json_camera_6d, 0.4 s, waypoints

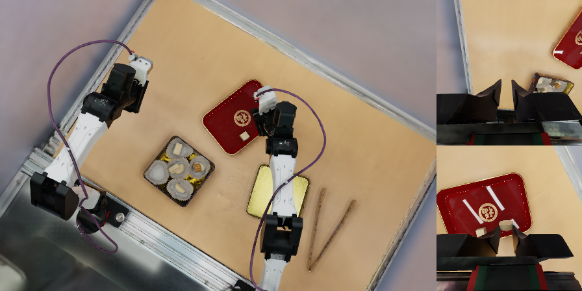R 145 -92 1455, -28 -53 80, 91 -42 3, 29. L -249 -143 1350, 21 -32 92, 91 40 -6, 27. Camera 1485, 0 -14 -99
{"right": {"position": [0.145, -0.092, 1.455], "rotation": [-0.320, -0.738, -0.594, 0.906, -0.421, 0.034], "gripper": 0.029}, "left": {"position": [-0.249, -0.143, 1.350], "rotation": [0.352, -0.856, -0.378, 0.913, 0.404, -0.065], "gripper": 0.027}}

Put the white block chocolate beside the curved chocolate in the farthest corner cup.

{"right": {"position": [0.098, -0.072, 1.399], "rotation": [-0.415, -0.653, -0.634, 0.849, -0.529, -0.010], "gripper": 0.018}, "left": {"position": [-0.249, -0.143, 1.350], "rotation": [0.354, -0.856, -0.378, 0.912, 0.406, -0.064], "gripper": 0.027}}
